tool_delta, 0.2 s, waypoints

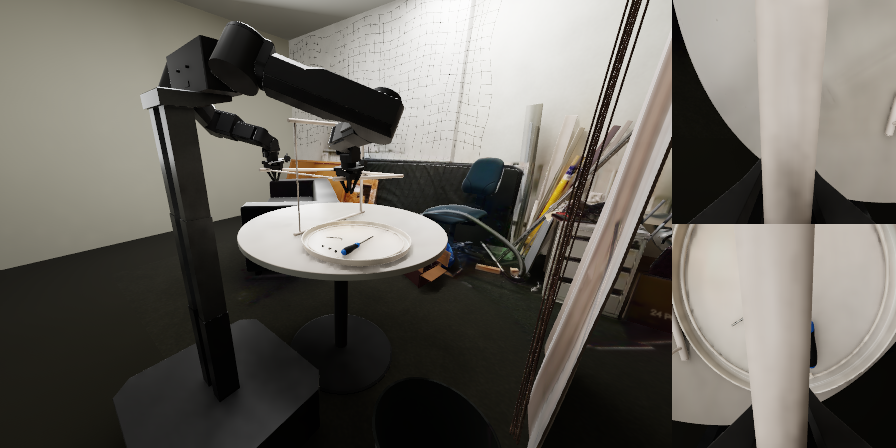R 51 185 979, 5 100 6, 74 1 -67, 20. L -304 188 1293, 5 100 7, 75 0 -66, 23. Camera 409, 0 31 95, 100 0 0

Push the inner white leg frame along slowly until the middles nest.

R483506524498495500499 L481493520504493499501
